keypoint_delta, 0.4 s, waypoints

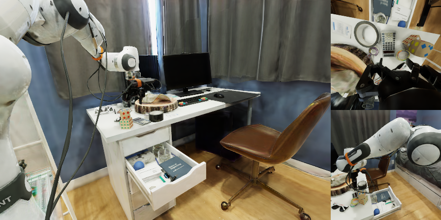R -210 248 985, -6 100 5, -76 -1 -65, 78. Camera 357, -2 28 96, 100 7 0

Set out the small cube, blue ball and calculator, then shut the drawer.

R497524520515500476524500480
